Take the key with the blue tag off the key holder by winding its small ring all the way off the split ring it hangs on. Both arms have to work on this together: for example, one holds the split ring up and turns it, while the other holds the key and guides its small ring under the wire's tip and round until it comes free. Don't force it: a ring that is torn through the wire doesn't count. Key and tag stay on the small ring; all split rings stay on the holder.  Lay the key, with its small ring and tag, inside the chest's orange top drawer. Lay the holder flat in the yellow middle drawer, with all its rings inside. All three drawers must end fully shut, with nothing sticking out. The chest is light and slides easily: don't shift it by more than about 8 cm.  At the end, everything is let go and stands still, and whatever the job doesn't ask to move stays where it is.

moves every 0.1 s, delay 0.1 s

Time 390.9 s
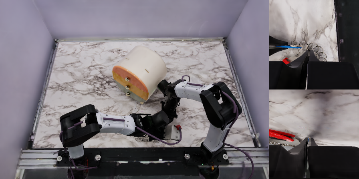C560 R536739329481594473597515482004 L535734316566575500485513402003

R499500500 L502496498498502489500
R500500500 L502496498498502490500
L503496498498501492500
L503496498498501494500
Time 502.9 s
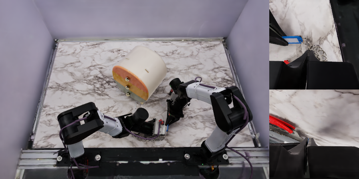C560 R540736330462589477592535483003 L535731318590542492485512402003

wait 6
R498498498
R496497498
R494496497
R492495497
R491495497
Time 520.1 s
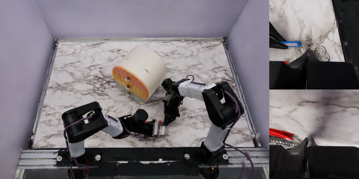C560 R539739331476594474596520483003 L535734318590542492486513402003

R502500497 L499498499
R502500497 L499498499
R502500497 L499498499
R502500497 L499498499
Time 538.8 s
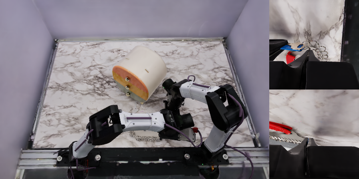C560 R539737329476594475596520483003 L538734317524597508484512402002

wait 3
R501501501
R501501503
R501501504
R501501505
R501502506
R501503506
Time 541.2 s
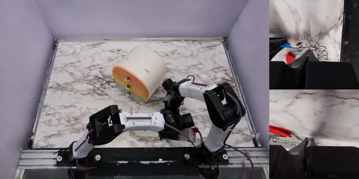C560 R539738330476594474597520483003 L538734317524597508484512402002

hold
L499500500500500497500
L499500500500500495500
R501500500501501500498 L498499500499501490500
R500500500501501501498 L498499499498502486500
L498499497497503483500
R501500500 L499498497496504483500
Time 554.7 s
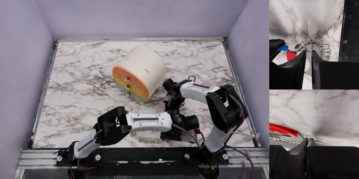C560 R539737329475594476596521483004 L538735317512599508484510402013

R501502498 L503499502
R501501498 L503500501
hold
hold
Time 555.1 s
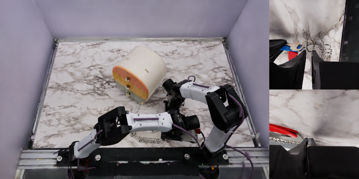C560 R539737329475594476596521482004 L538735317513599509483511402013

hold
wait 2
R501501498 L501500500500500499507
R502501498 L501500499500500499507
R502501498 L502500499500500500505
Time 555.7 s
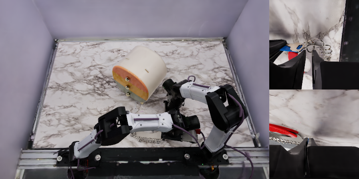C560 R539737329475594476596521482004 L538735317512599509483511402017

R503500497 L503501499
R503500497 L503501499
R504500496 L504502499501499500500
R504500496 L504502500
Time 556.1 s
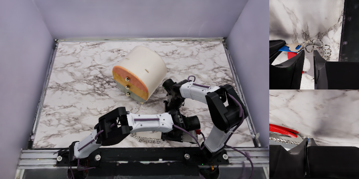C560 R539737329475594476596521482004 L538735317512599509483511402019

R504500496 L504502500
R504500497 L503501501
R503500498 L503501501
R503499498 L503501501
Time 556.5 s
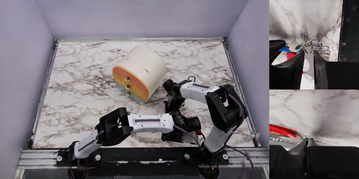C560 R539738329476594475596520482004 L539736316511599509483511402019

R502499499 L503501502
R501498500 L503500502
R501498501 L503500502
R500498501 L503500501
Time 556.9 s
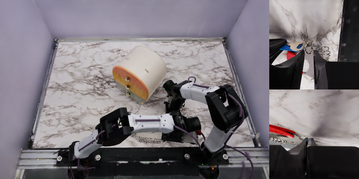C560 R540738328476594474596520482004 L539736316511599510484512402019

R500498501 L502500501
L502500500
L502500500
L502500500
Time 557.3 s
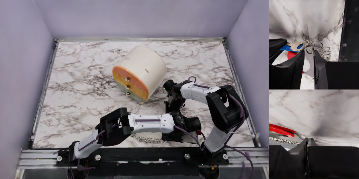C560 R540737328476594475596520483004 L539736317511599511484512402019

L502500500
L502500500
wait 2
L501500500500500500495
L501500500500500500495
L501500500500500500495
R500500501 L501500500499500500495
L501500500499500500495
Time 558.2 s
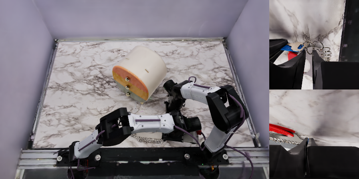C560 R540737328476594475596520483004 L539736317511599511484513402014

R500500501 L500501499499500501495
L499501498499501501495
L499501499499501501495
R500500501 L497500499499500501495
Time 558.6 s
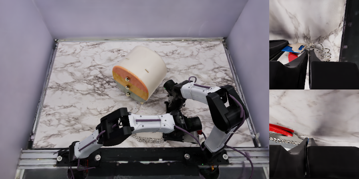C560 R540737328476594475596520483004 L540736317512599511484513402005

L496500499
L496501498
L496501498
L496500498499501502508
L496501498
L496500498
L496501498
L496501498
L497500499
L497501499
L498500499
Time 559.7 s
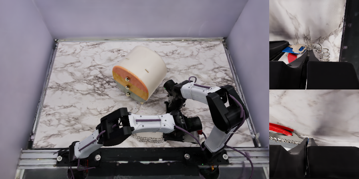C560 R540737328476594475596520482004 L540736317512599511484513402003

L498501499
L498501499
hold
hold
hold
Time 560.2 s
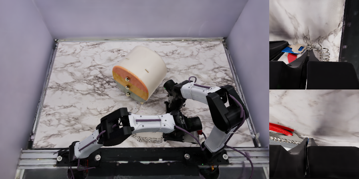C560 R540737328476594475596520482004 L540736317512599510484512402003

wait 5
R501500499 L500500500501500499500
L499500500
R500500498 L499500499500500498500
R500499498 L498500499500500497500
R500499498 L497500498500500497500
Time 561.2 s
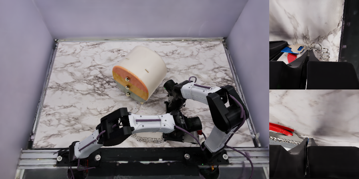C560 R540737328475594475596521483004 L540736316512599510483512402003

R500499498 L497499497500500496500
R500499497 L498499497499500497500
R500499497 L497499497
R500499497 L498499498
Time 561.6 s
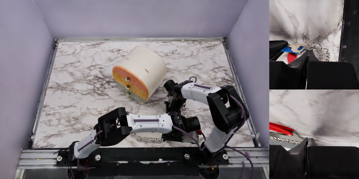C560 R540737328475594476596521483004 L540735316515598511484513402003

R500499497 L497500497
R500499497 L497500497
R500499497 L497499497
R500499498 L497499497
R500499498 L497499497
R500500498 L497499497
R500500498 L497500497
L497499497
L497499497
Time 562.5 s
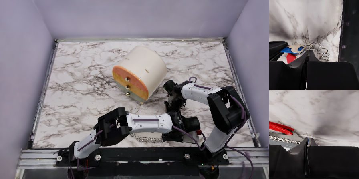C560 R540737328475594476596521483004 L540736316515598510484513402003

L498499498
L498499498
L498499499
L498499498
R501499499499500499497 L498499499
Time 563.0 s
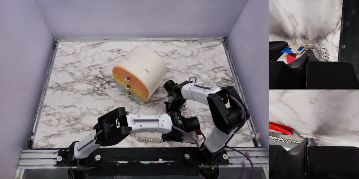C560 R540737328475594476596521482004 L540736316515598510484512402002

L498498499
R502499499499500497497 L498498499
R502498499499500496497 L499497499
R503498499499500495497 L499497499
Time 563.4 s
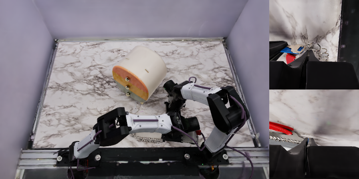C560 R540737327476594475596520482004 L539736316516598509484512402002

R503497500500499494497 L499496500501500501500
R503497501500499495497 L500496501
R503497502500499495497 L500495502
R503497502499500496497 L500495502
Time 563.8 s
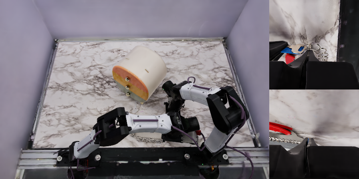C560 R540737327480595475597516482004 L539736315516598509484511402002

R503497502 L500495502
R502498501 L500495502
R502498501 L500495502
R502499501 L500496502
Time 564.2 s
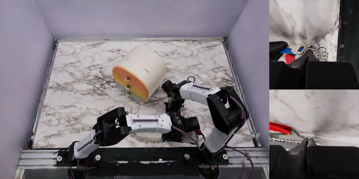C560 R540736327481595475597514482004 L540735315516598509484511402002

L500498501
L500499501
R501502500
hold
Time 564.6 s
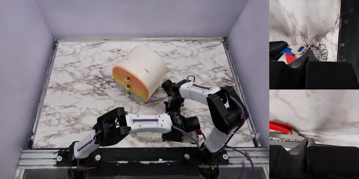C560 R541735327482595474597513482004 L540735316516598509484512402002

hold
hold
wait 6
R499503502500500494497
R499504502499500487497
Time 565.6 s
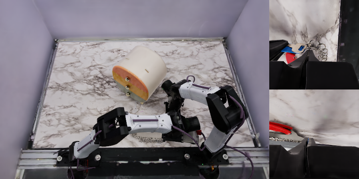C560 R541736327483595473598513482004 L540734316515598509483512402002

R497505503499500487497
R497504502500501490497
R498501501500503495497 L503501501
R497499501501503497497 L504501501
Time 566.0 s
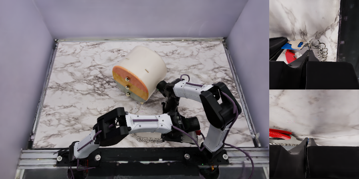C560 R540737327492595471599504485004 L538735316514599509483512402002

R496498502501503498497 L504501501
R496497502501502498497 L503501501
R496497502 L503501501
R496496501 L503501500
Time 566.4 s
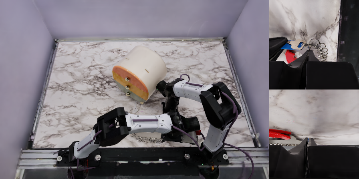C560 R540737327493595471599502484004 L538734316514599510483512402002

R497497501 L503501500
R497498501 L503500500
R496498501 L502501500
R496498501
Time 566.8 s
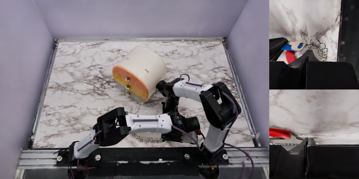C560 R540737327494595471599502484004 L539734316514599510483512402002

R496498501
R496498501
R497499501
R498499501
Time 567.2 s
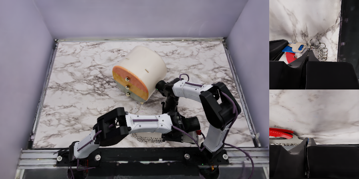C560 R540737327494596471599501483004 L539734316515598510484512402002

hold
hold
hold
hold
